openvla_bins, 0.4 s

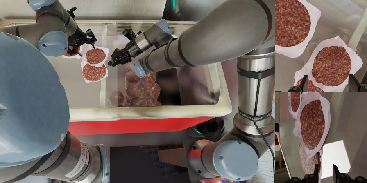R -130 -140 812, -81 47 34, 44 11 89, 26. L -239 -195 759, 14 25 96, 86 -51 1, 70. Camera 722, 7 -35 -93

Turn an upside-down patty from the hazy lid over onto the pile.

128 128 128 128 128 128 74 128 128 129 128 129 128 204
